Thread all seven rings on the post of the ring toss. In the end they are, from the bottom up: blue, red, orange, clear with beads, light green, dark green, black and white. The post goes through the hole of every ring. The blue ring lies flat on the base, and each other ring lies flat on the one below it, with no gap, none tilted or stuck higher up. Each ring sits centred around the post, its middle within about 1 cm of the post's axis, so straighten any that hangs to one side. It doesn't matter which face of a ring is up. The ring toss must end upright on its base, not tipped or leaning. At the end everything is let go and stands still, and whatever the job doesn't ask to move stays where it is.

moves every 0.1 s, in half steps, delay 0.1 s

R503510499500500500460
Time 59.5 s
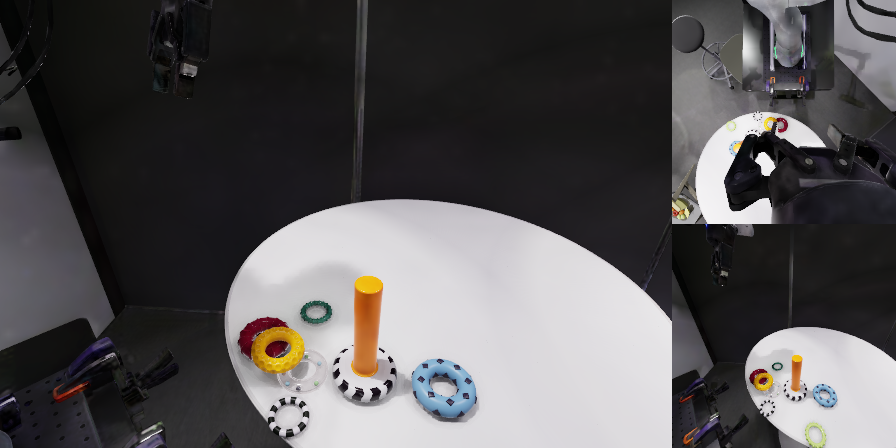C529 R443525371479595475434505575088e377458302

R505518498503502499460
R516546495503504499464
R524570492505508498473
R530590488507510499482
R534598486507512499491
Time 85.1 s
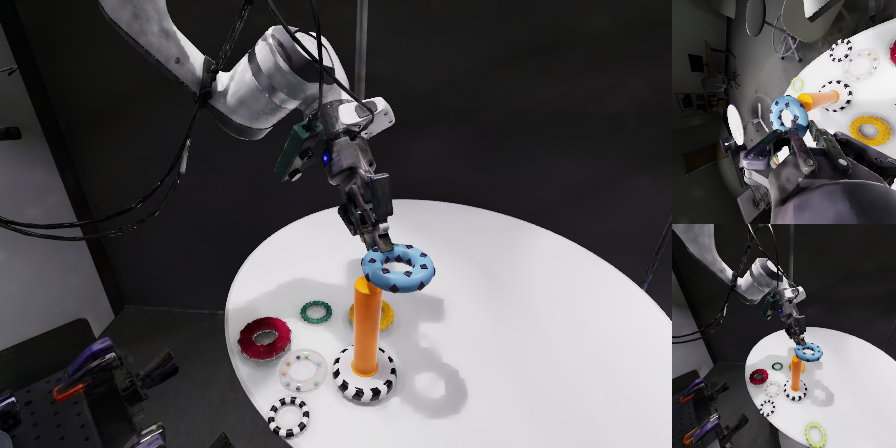C529 R515575357533572439465570563029e406469338

R461484503506494501490
R466482501506494501490
R468482502504494500490
R468482502504494500490
R467484504504494500490
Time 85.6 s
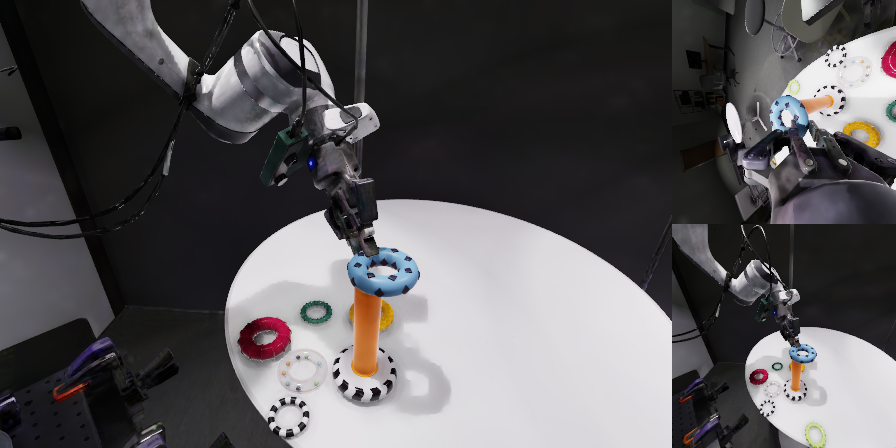C529 R510577358534572440463569562029e404468336

R471482504504494500490
R477478502504496500490
R482476500506496501490
R485474499506496501490
R487474500504496500490
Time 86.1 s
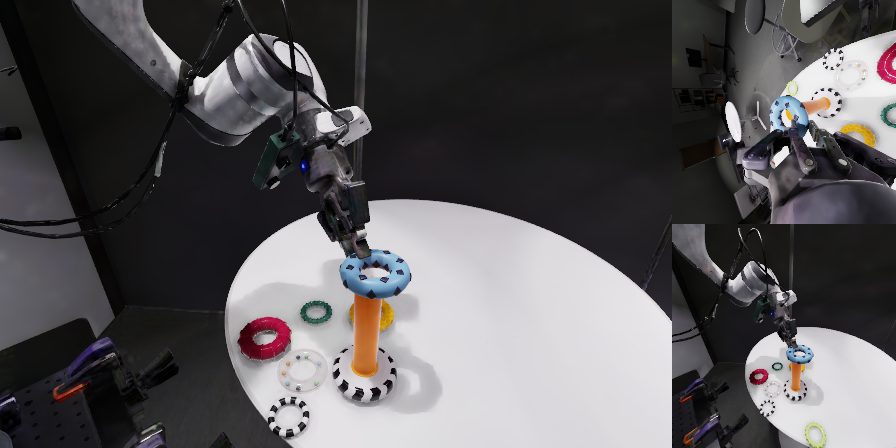C529 R508578358535572440462569561029e403467335

R487474498
R489476499
R489480499
R494488499
R496494498
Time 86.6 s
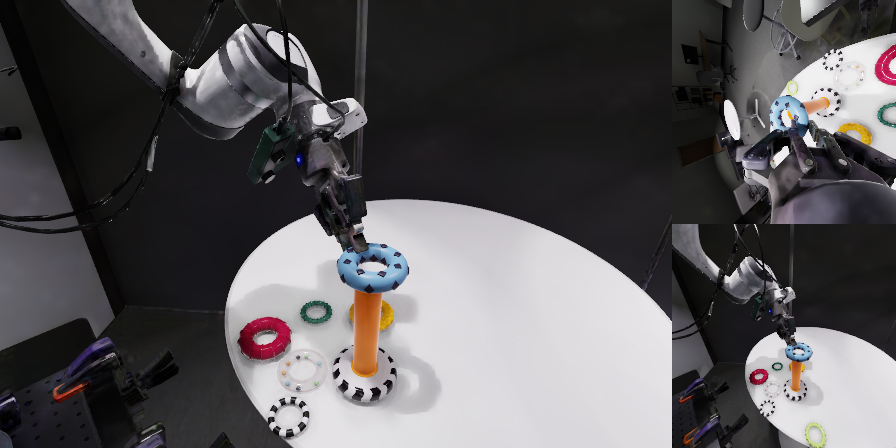C529 R506575358536573442461568562029e402465332

hold
hold
hold
R504502500
R504502500
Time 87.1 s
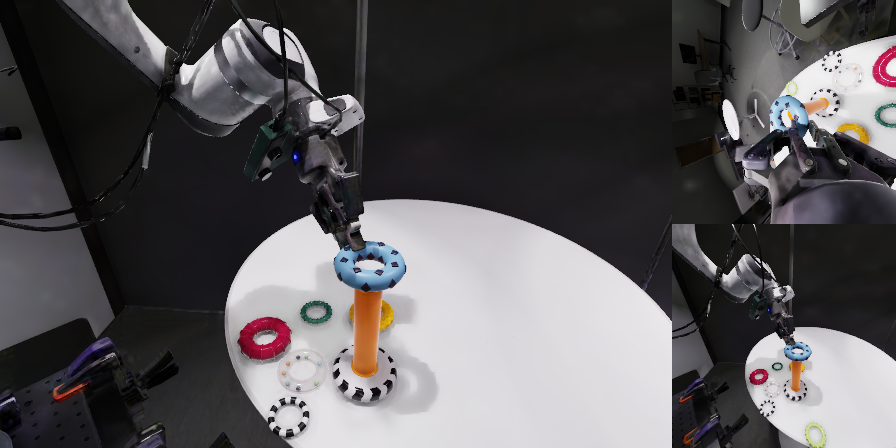C529 R505574358536574443461568563029e402465330

R506502501
R506502501
R505502503
R505500503
R507498504
R505498503
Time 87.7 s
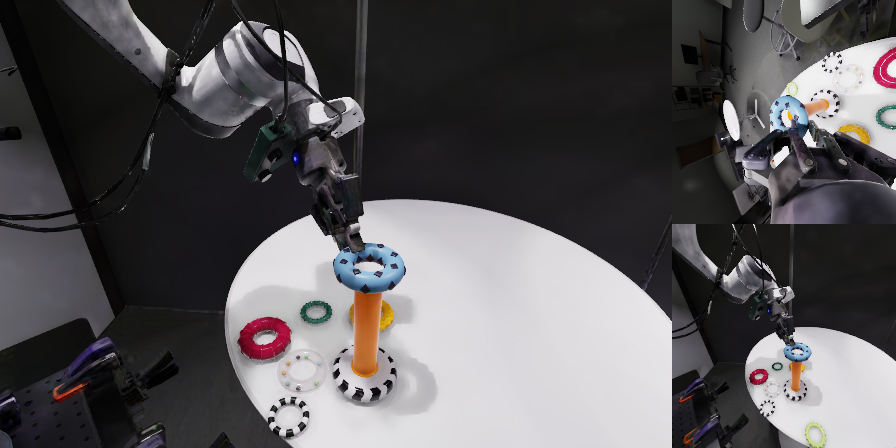C529 R505575358536573442461568562029e402465331

R504498502
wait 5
R497502496
R496506496
R495510493
R493518492
R493526492
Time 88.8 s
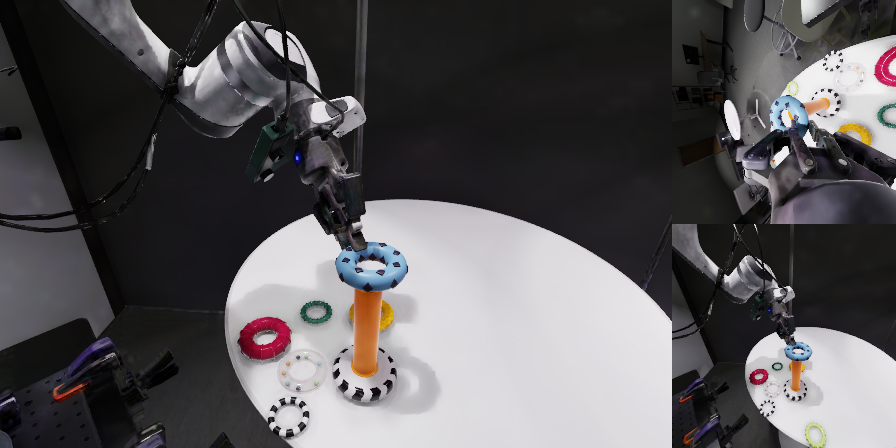C529 R506575358536573442461569562029e402465332

R493534492
R494540495
R496544500
R497546501
R498558504
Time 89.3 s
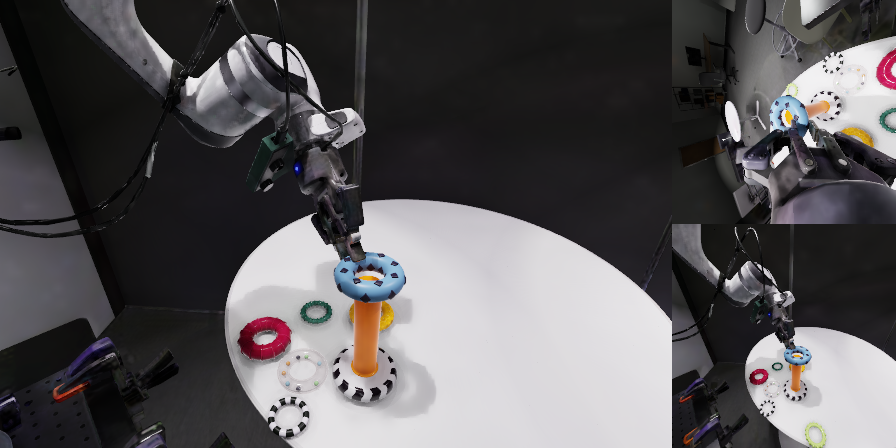C529 R506579357535572440461569561029e403466334

R499568502507500499490
R499586502507500499490
R499600502
R499594502
R498598504
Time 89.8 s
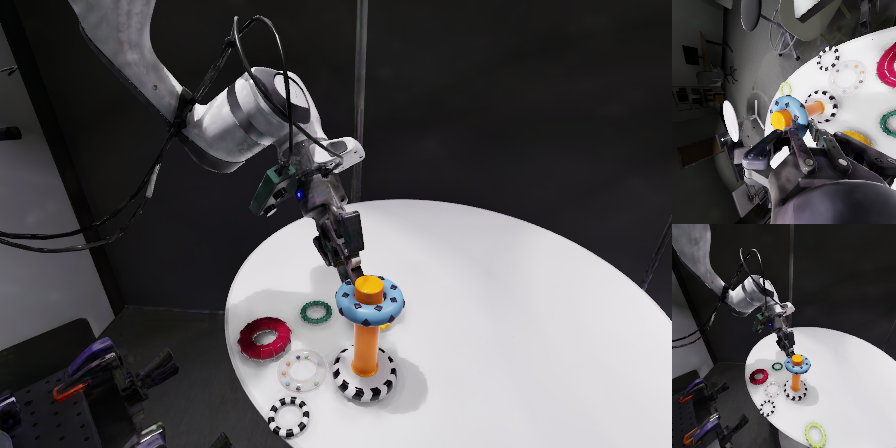C529 R506590357536572441462569561029e406470339

R497600505
R497596505
R498574504
R500564504
R501554507
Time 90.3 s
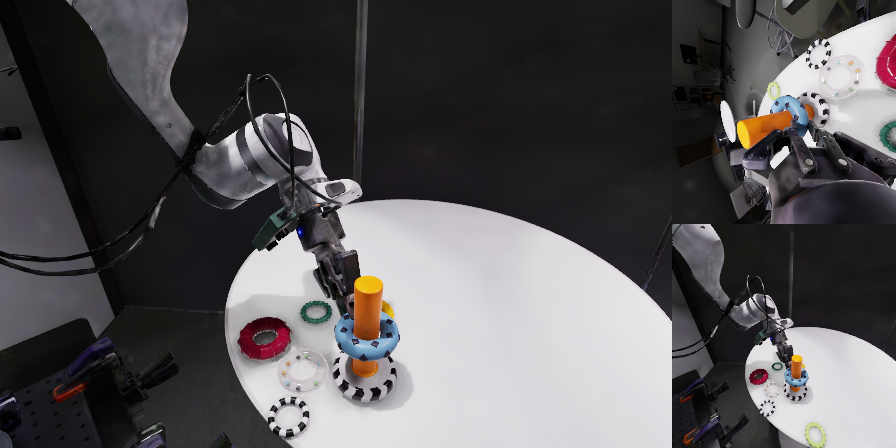C529 R506606356536572440461570561029e410476347

R500550509
R501546507
R501542507
R501532507
R499528506
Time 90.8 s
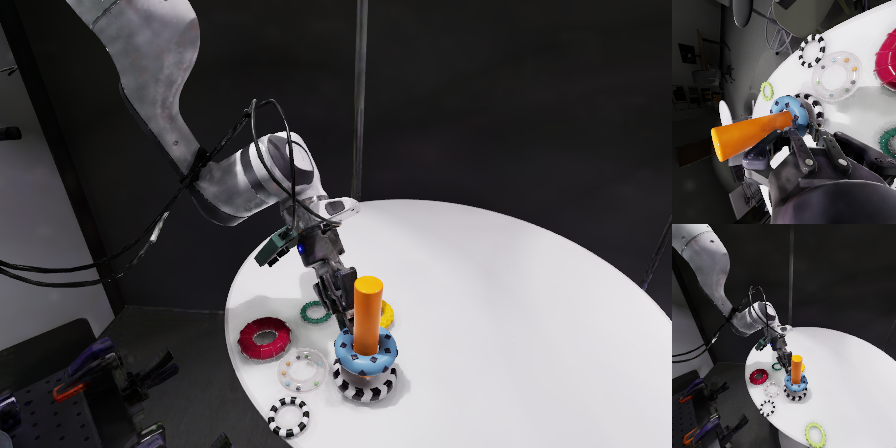C529 R506613356536572441461570561029e412480351

R496526507
R495526506
R495524506
R495522506506502501514
R496518509506502501508
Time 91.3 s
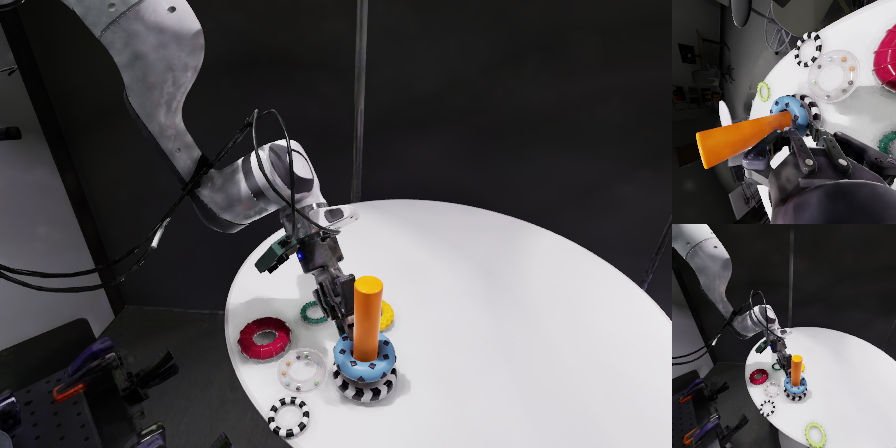C529 R505616356536572440461570560029e413482353

R496514509506502501508
R496512507506502501500
R497510505506502501500
R497510505506502501500
R497510505
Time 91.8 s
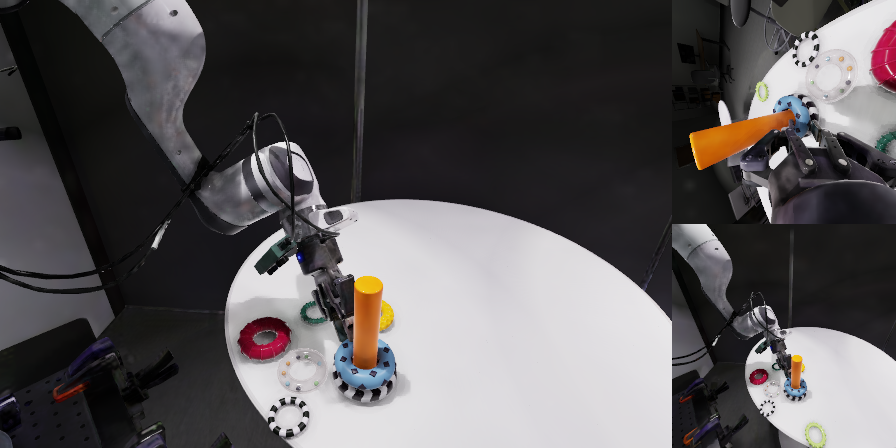C529 R505617357536572441461569561036e413482353

R496508503
R497504501
hold
hold
hold
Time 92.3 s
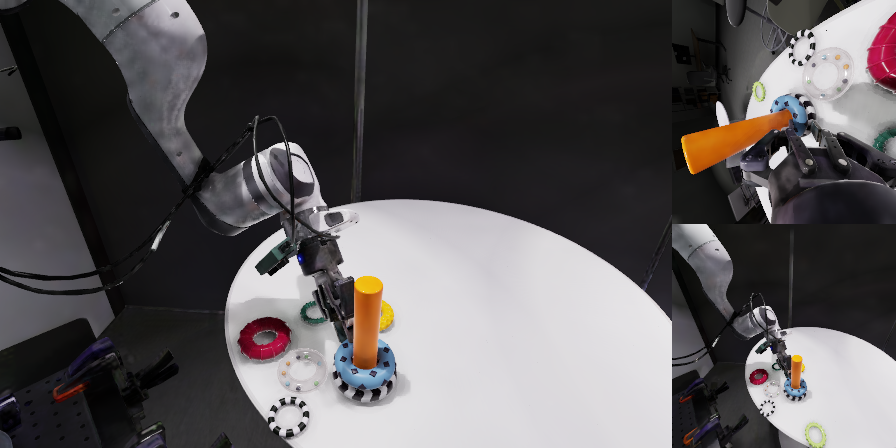C529 R505618358536573442462568563036e413483353

R495496502
R493492505
R481484515
R469474522500498500500
R446466536
R425456543498496499500
R426458532
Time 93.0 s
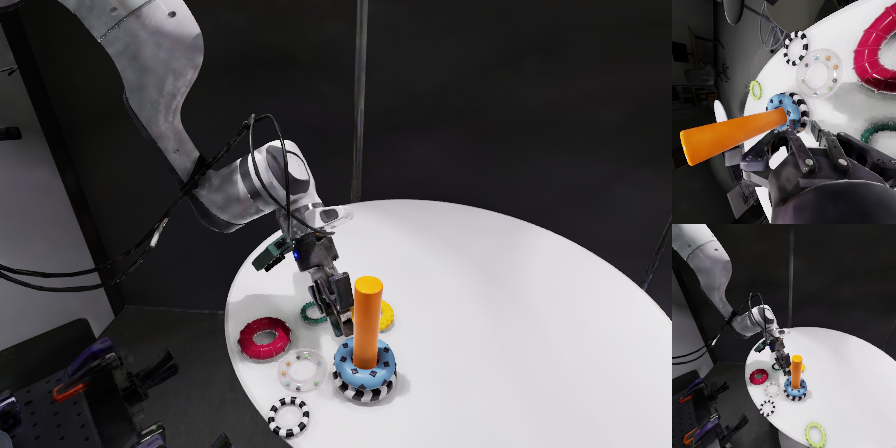C529 R502618362536574443461567563036e412482353

R414462529497496501500
R410466524
R405470524499498502500
R399476523497498501500
R394480523
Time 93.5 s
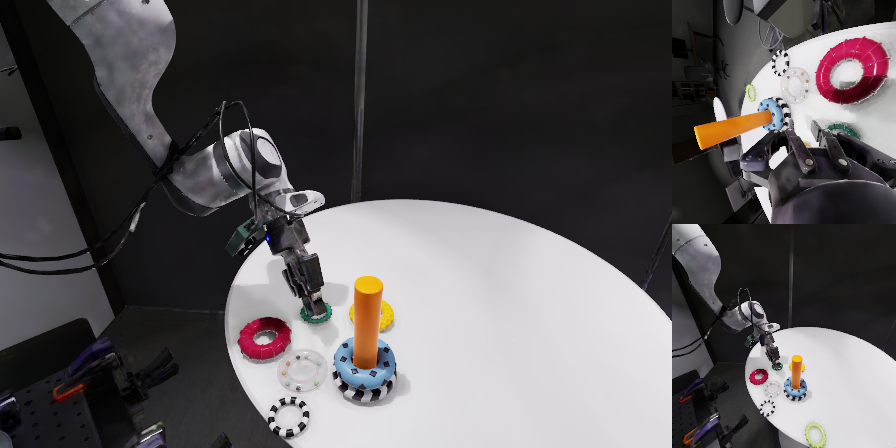C529 R490615370538574445459567562036e406478352

R395484522497498501500
R396490520
R403492514
R413494508497498501500
R432490502
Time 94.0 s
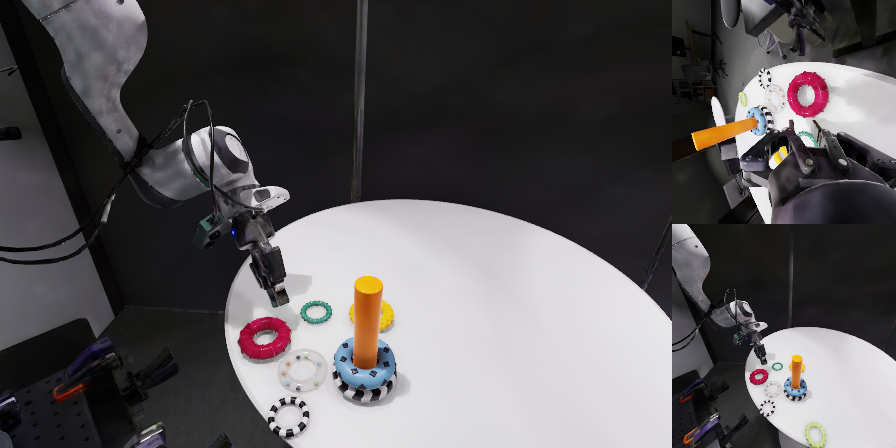C529 R472617378539575446457567561036e400476352

R445490497
R453488495
R459486493
R463486493
R466484492
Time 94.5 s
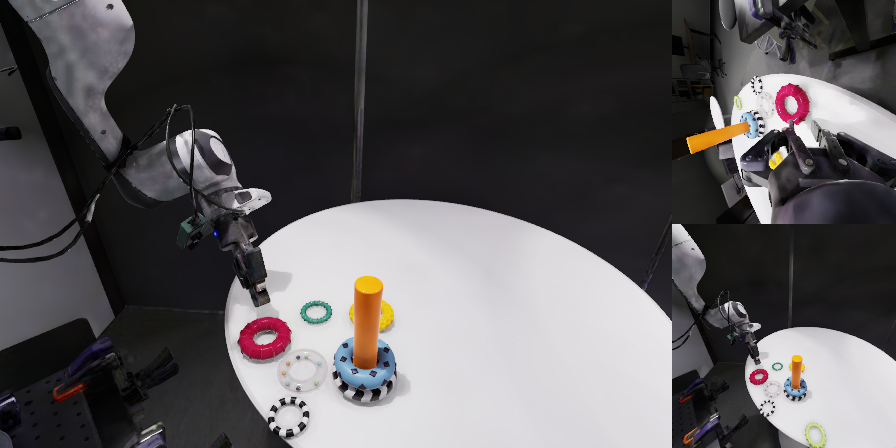C529 R463619380539575446456566561036e397476353

R471484490
R471484490
R471484490
R473484491
R479482489
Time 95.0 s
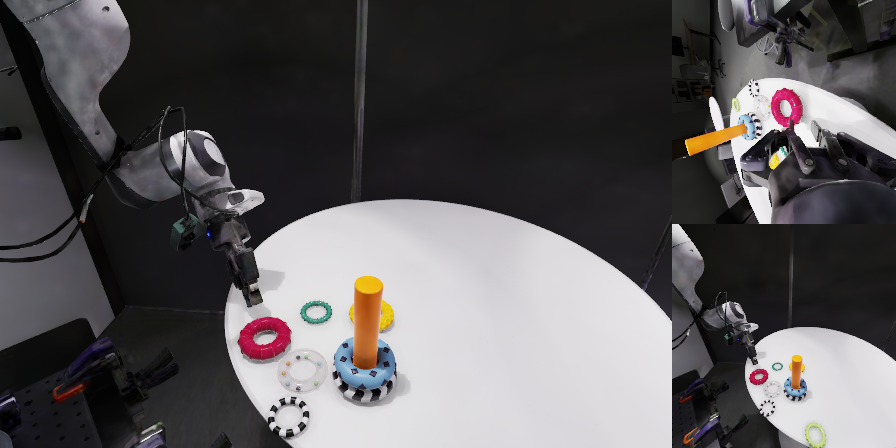C529 R459620381538575446456566561036e397476353

R484482487
R487480487
R489480486
R489480486
R489480486
R490482488
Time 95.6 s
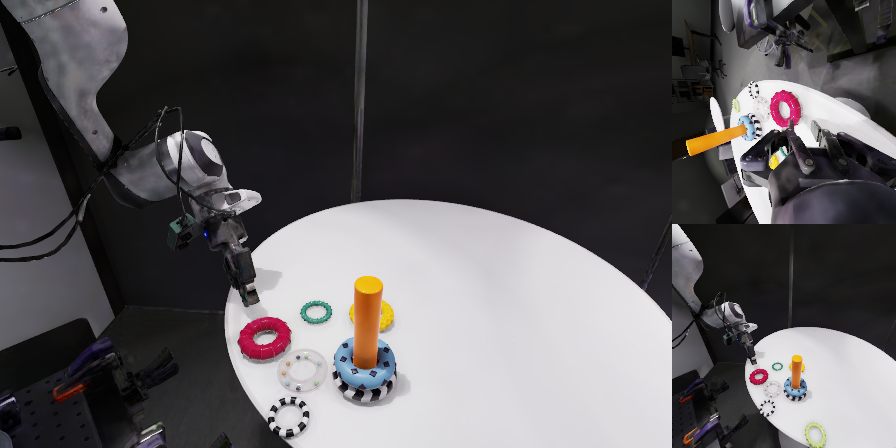C529 R458620381539574446457567560036e396476353

R493486492
R497490496
R502496496
R504500497
R504504500
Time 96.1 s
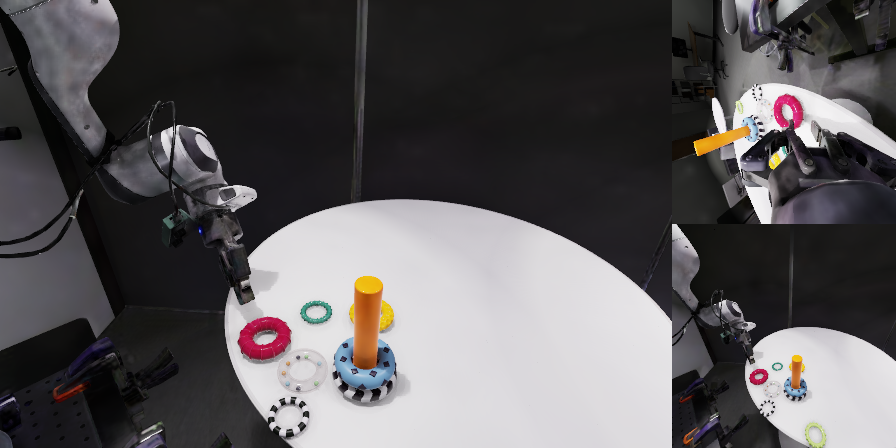C529 R457617380539574445457567560036e395474351

R504504502
R503504504
R503504504
R503504504
R503504504
R503504504
R503504504
R504510500
R509516496
R515526487
R520536483
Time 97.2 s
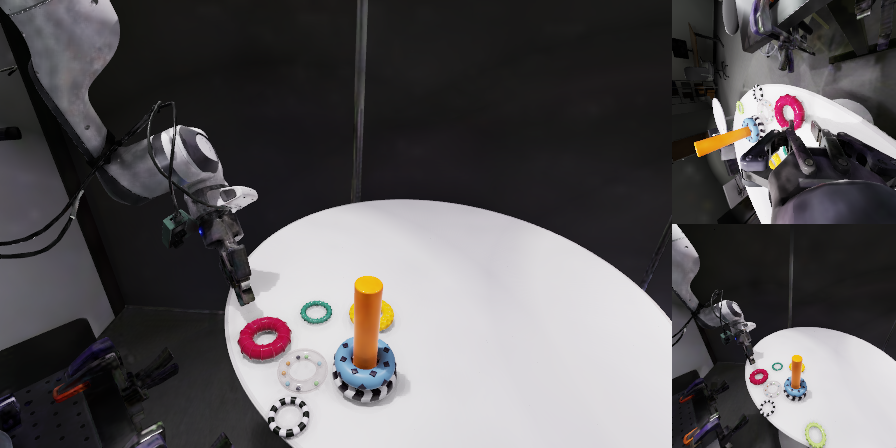C529 R457618379538574445457567560036e395474352

R521536481
R521536481
R520530483
R519526485
R518520487
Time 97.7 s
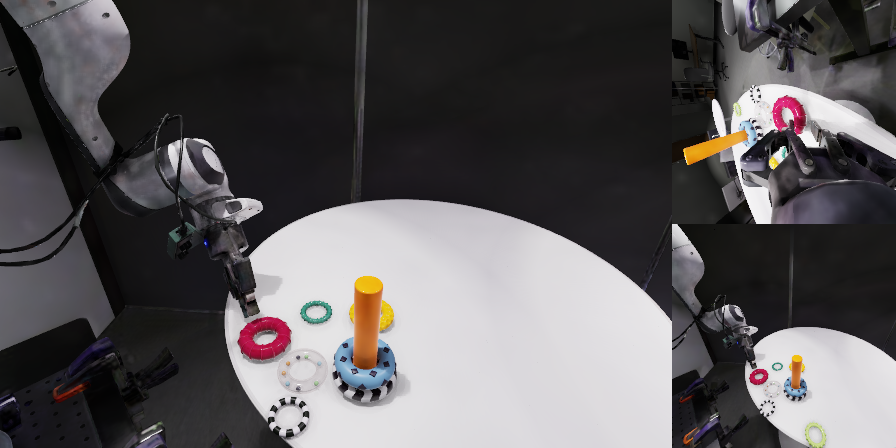C529 R459622376538574444457568560036e396477354

R516518490
R513514491
R513514491
R511514492
R511514492
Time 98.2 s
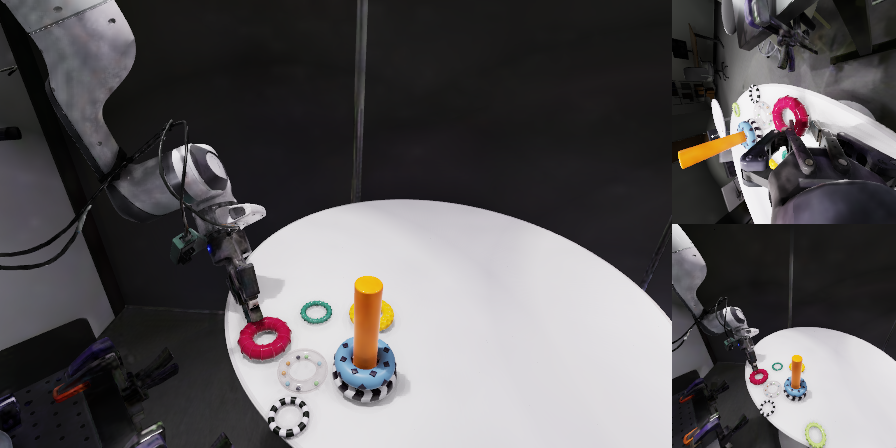C529 R461624374538574444457568560036e397478355

R511512492
R510510494
R510510494
R507508495
R506508496
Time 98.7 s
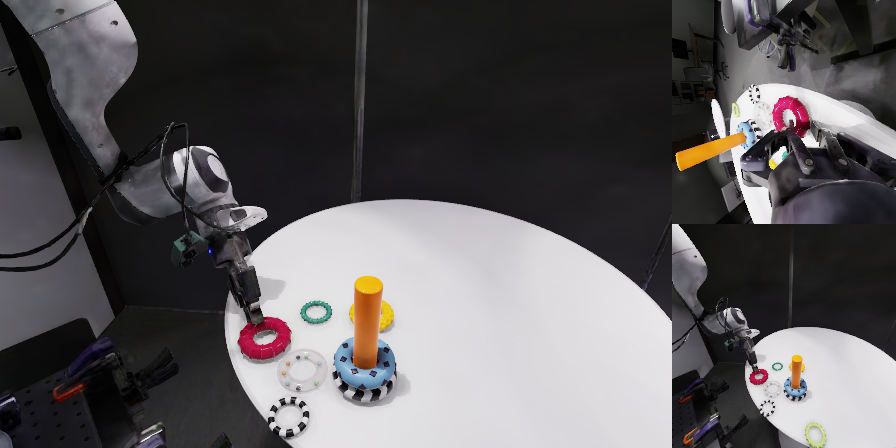C529 R461625374538574444457568560036e398478356

R506508496
R506508496
R504506496
R501506498
hold
R497504501
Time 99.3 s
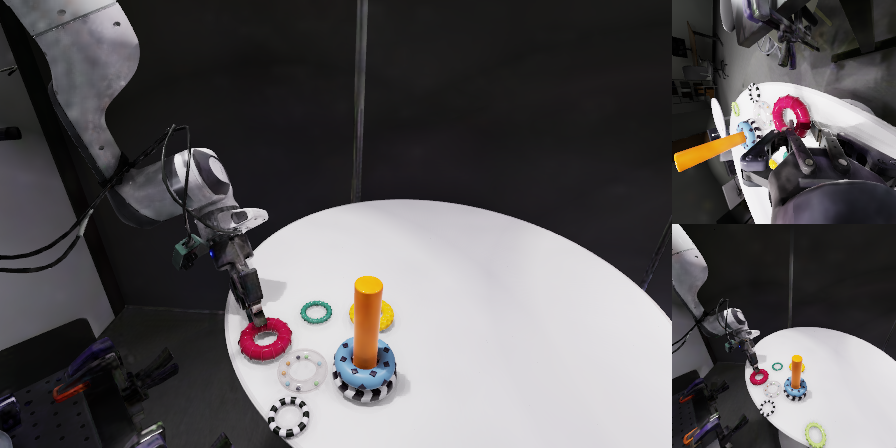C529 R463626373539574445457568560036e398478355

R497504501
R497504501
R497504501
R497504501
R497504501
R497504501
R497504501
R497504501
R497506501
R497506501500500500464
R497506501500500500464
R497504501500500500467
R498502499500500500473
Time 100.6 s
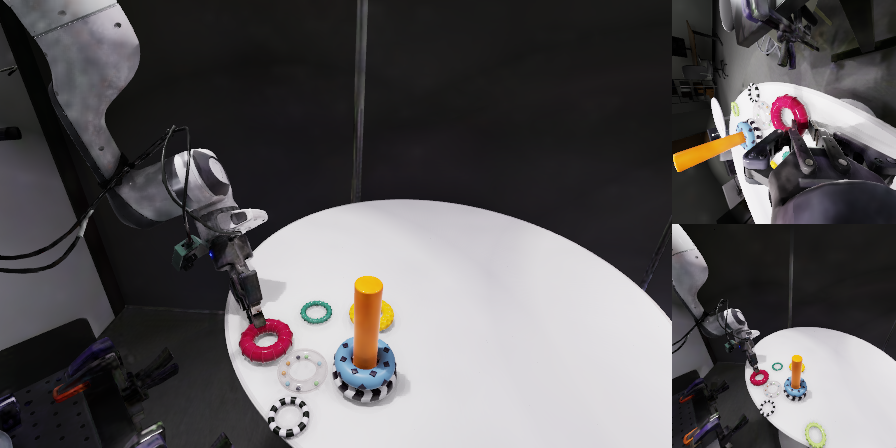C529 R463626373539574445457568560027e398478355

R498502499500500500473
R498502499500500500473
R498496499
R500488500
R503464499
R507438499
R515398496
R521362493
R533332487
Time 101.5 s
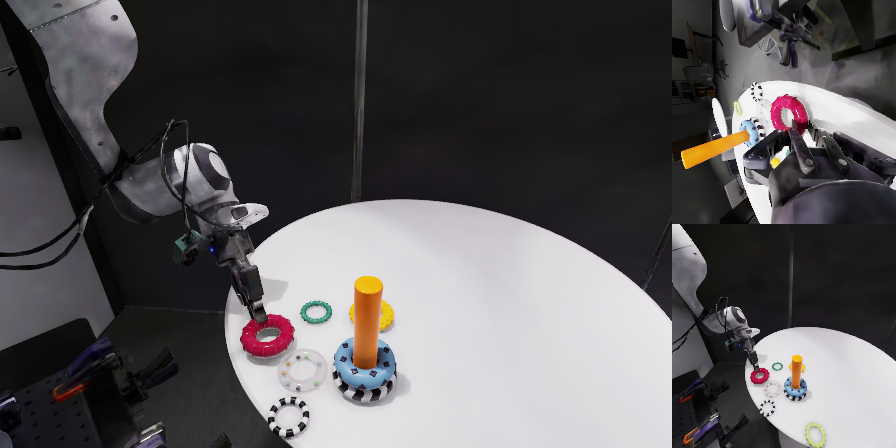C529 R464622374540573445459568561027e398476352

R523362485
R529358479500496504490
R535358470499496506490
R546346465497496505490
R560338461497496505490
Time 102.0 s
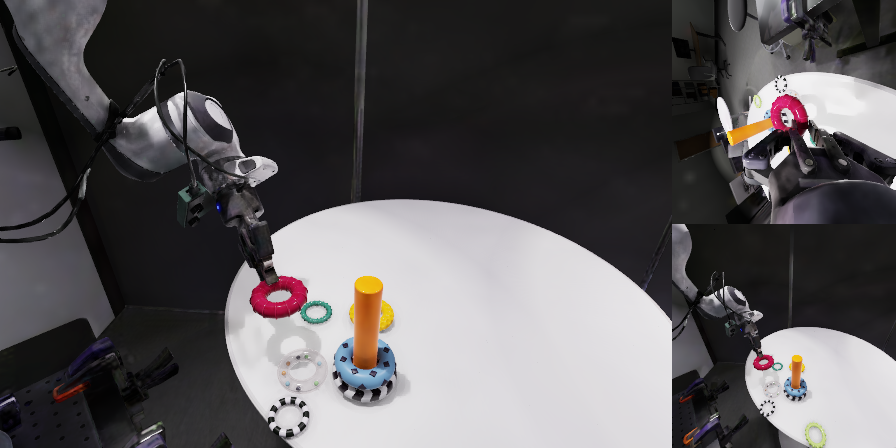C529 R471599373540573445459568561027e397467338

R566334461497496505490
R577354458497496505490
R582378456497498505490
R586420453497498505490
R584454457496498507490
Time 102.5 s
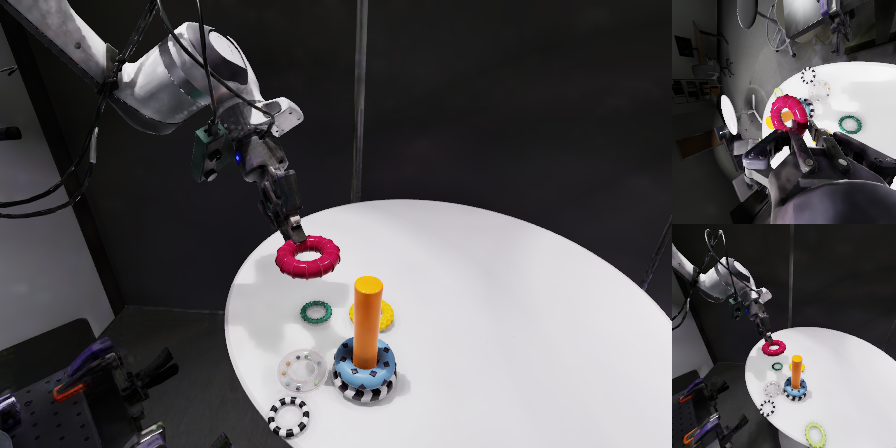C529 R485575366540574446459567562027e396461323

R575478461495496506490
R567494473496496504490
R557504484496494504490
R550506489496494504490
R543506495496494504490
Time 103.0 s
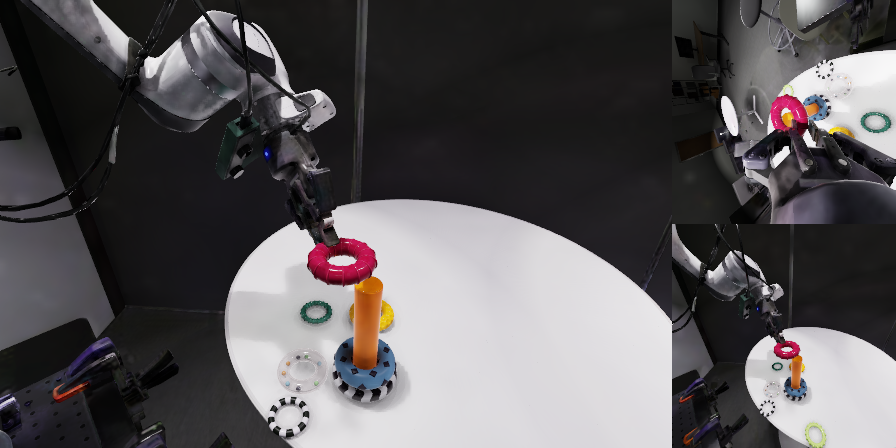C529 R497573359539574446459567562027e398462322

R538502496496496503490
R535498497496496503490
R532494498496496503490
R530494497496494503490
R530494497496494503490
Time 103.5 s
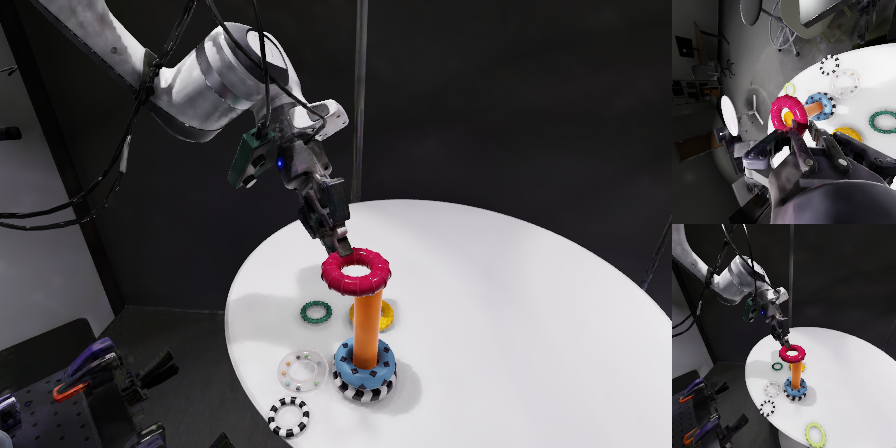C529 R501576357539574445459567562027e400463325

R529494496498496504490
R525492499498496504490
R520488501498496504490
R516488504498496504490
R513486504498496504490
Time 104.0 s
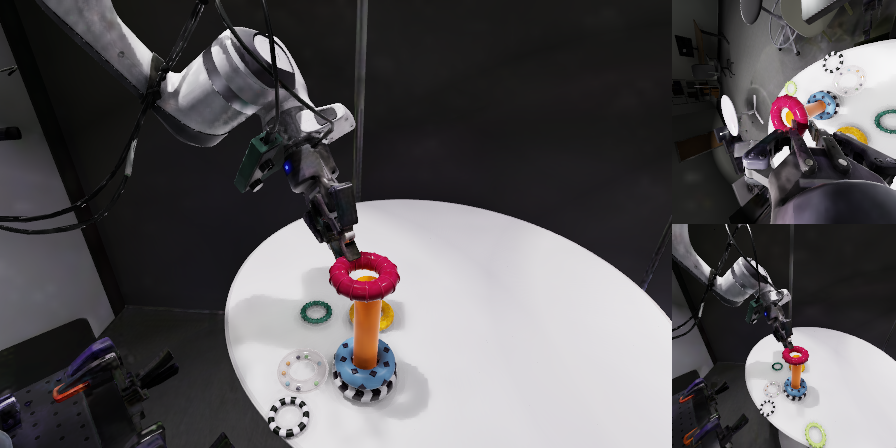C529 R504577356539574445459567562027e401463326

R511488505498496504490
R512488504496496503490
R509490504
R505494503
R498496504
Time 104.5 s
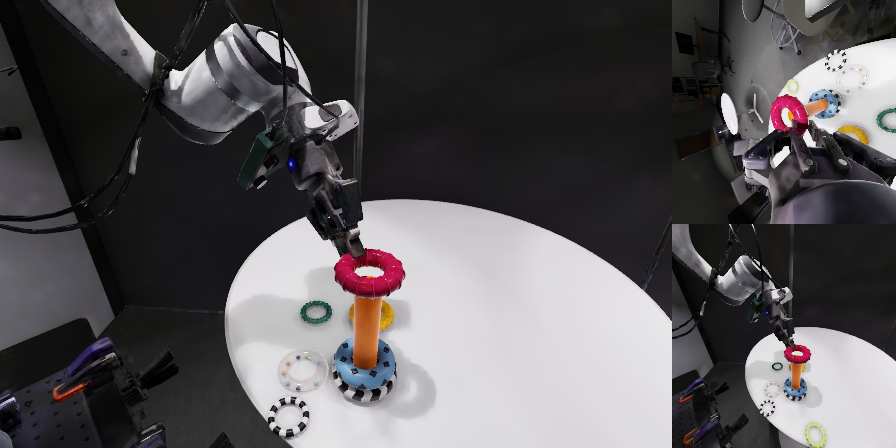C529 R506576356540574445458567560027e401463326

R495500502
R493500501
R494500499
R495498497
R497498496
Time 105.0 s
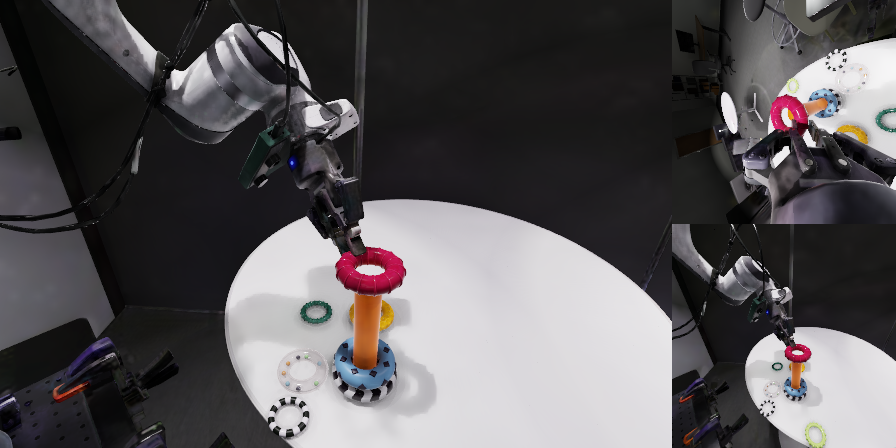C529 R506576357540574445457568560027e402464327

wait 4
R500502500
R500504500
R500512500
R500520500
R500532500
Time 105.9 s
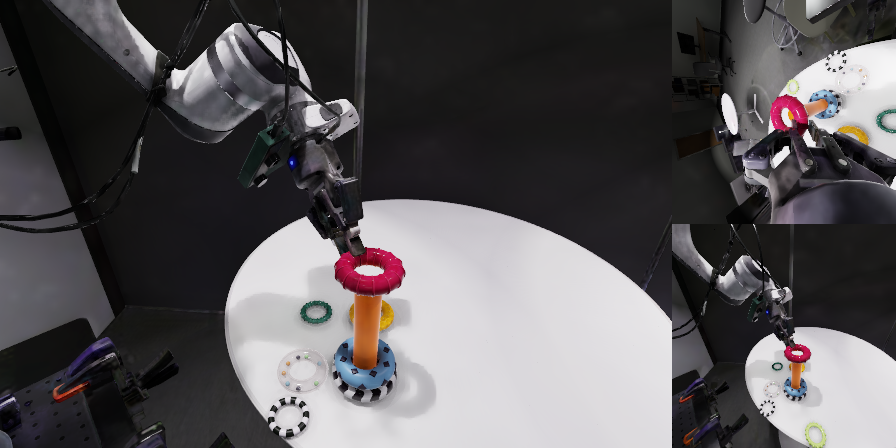C529 R505576357539573445457568560027e402464327

R502542501
R503552504
R504560504
R505576503
R505592503505500498490
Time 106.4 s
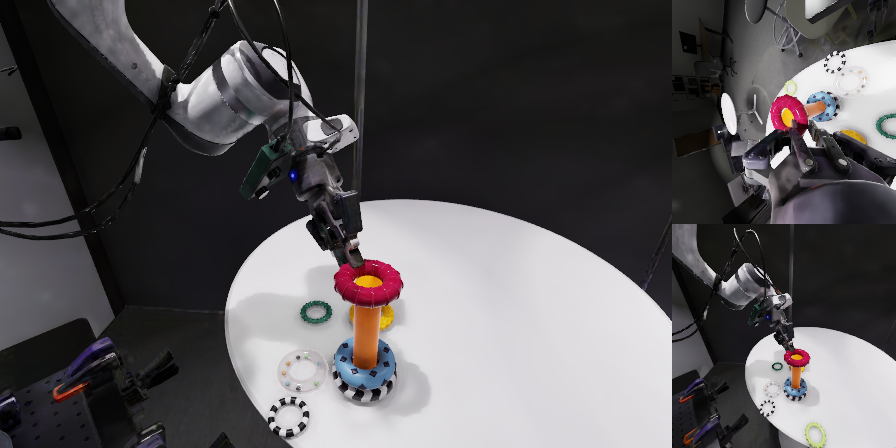C529 R505580357539573443456568558027e403465331

R506606501505502498490
R504610500505502498490
R503606499505502498490
R502578501506502496490
R501566503506502496490
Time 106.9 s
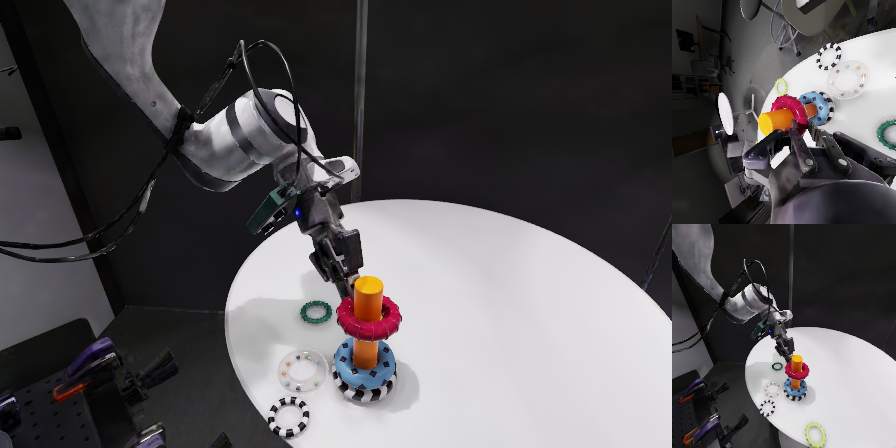C529 R506597356539573443455568558027e408471340

R502554505506502496490
R502550505506502496490
R502548505506502496490
R502544505506502496490
R504536506506502496490
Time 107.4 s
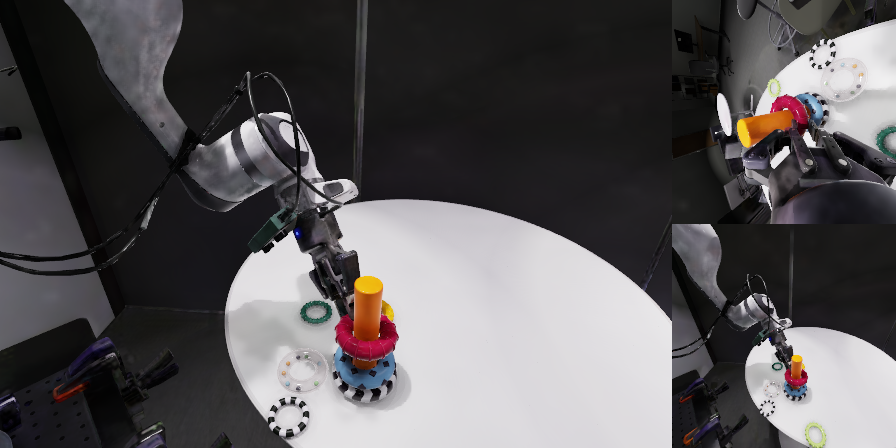C529 R505605356539573443456568558027e410474345

R503532504506502496490
R500530504505500498490
R498532504505500498490
R498530504505500498490
R497526505506502496514
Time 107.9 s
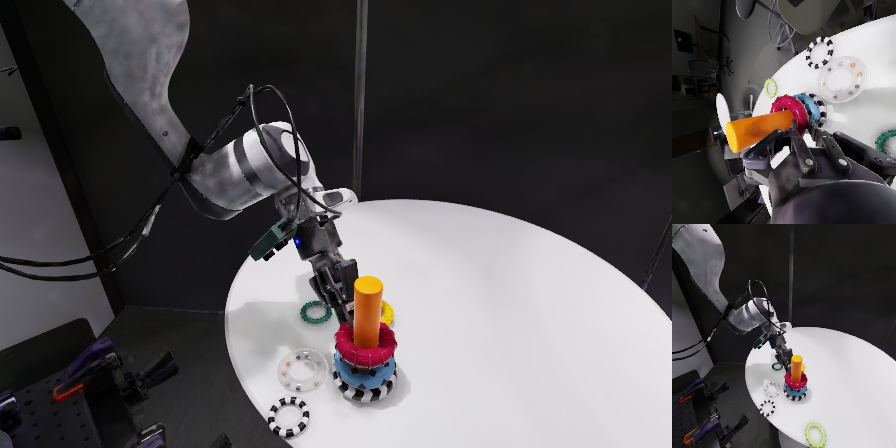C529 R505609356539573443456569558027e411476347

R497522505506502496508
R499518506506502496508
R499516506506500496500
R500516504506500496500
R500516504505500498500
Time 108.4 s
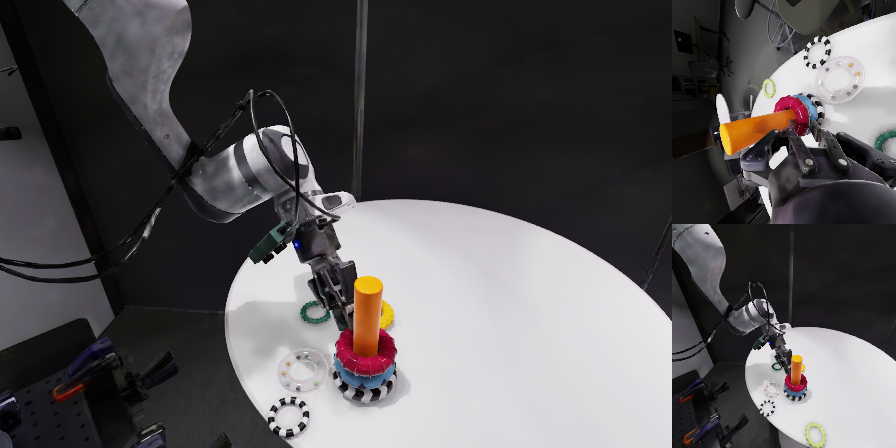C529 R505610356539573443456569558035e411477347

R500516504505500498500
R501512503
R500508500
hold
hold
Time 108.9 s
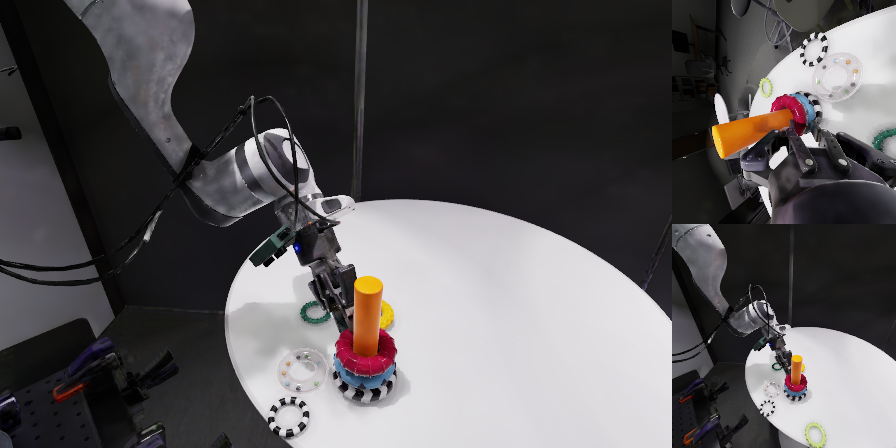C529 R505612357539574445457568559035e412477347

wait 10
R498492504
R495488506
R491486527502496501500
R489484544502494501500
R488490570502488501500
R490496587500482500500
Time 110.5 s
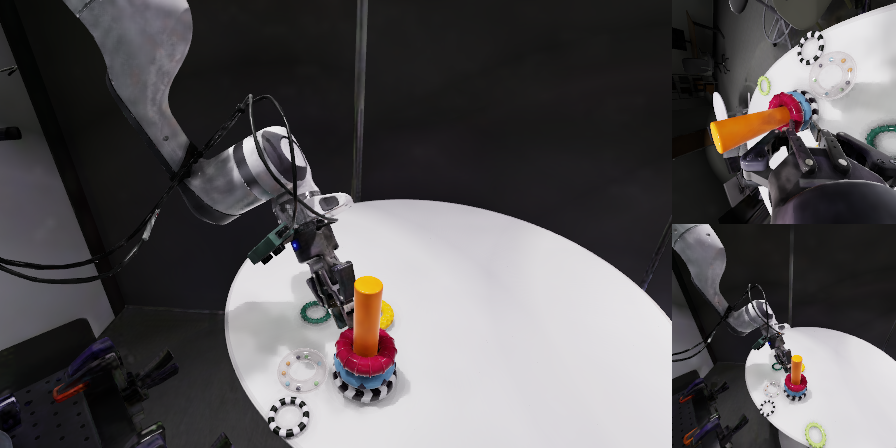C529 R504612360540574447455567560035e412477347

R497500583499484502500
R504508587497480501500
R511520586497480501500
R515528586495478502500
R517530573495480502500
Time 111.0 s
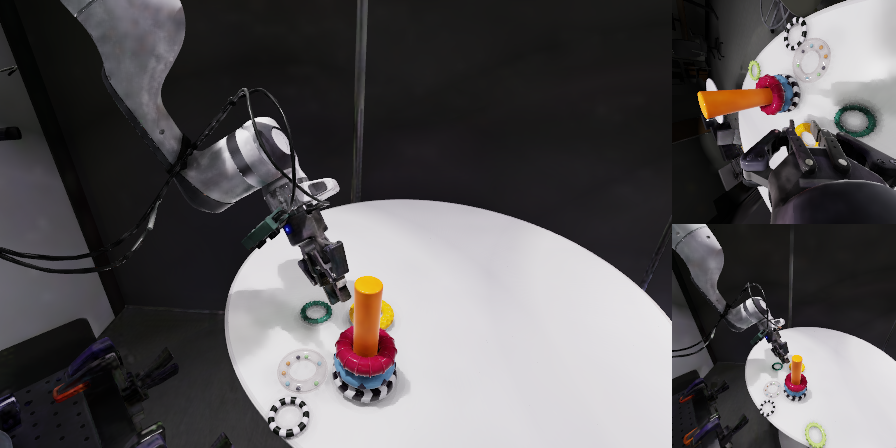C529 R501611375545576453450565557035e410478349

R519532565495482502500
R521528557495484502500
R521526553495486502500
R519522547495486502500
R518520540495488502500
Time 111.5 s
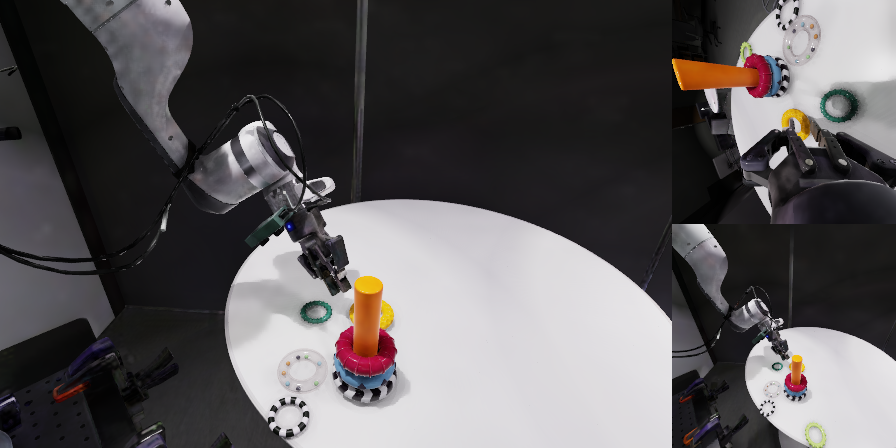C529 R501615385549576457445565552035e410481354

R516518535495490502500
R514518530495490502500
R514518530495490502500
R513518529496490500500
R513518529496492500500
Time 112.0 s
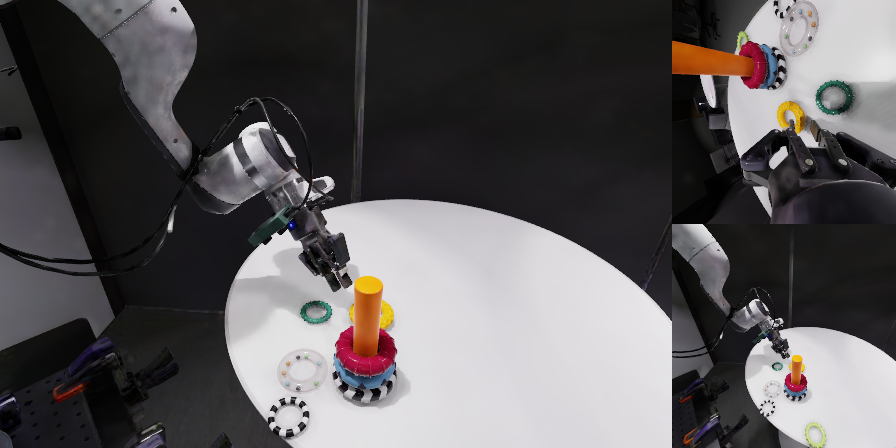C529 R502616390550576459442565550035e411483355

R511516523496492500500
R511514519495494502500
R511512514495496502500
R513512511495496502500
R511512510495496502500
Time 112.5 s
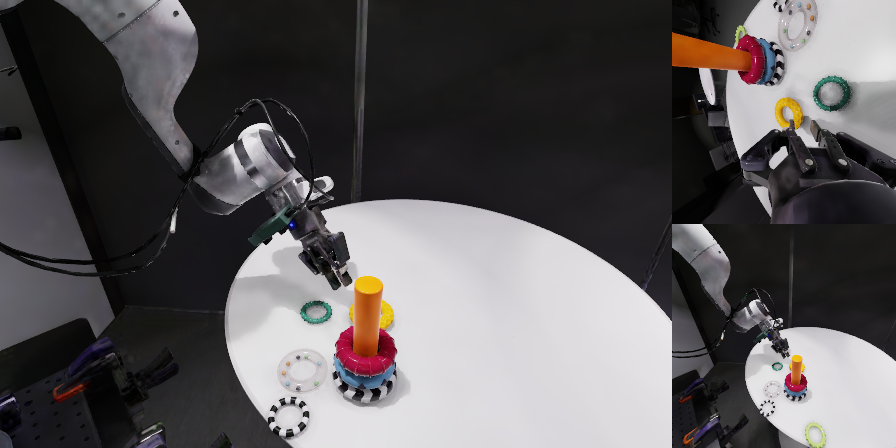C529 R502617392551576460442565549035e411484356

R511512510495496502500
R510512507
R506508505
R504504502
hold
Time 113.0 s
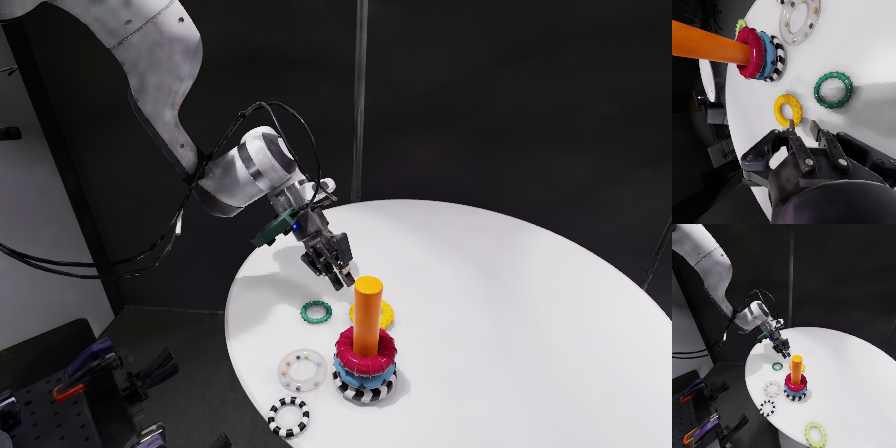C529 R504618393552576460440565546035e412486358

R499496497
R498494495
R498494495
R498496495
R497496496
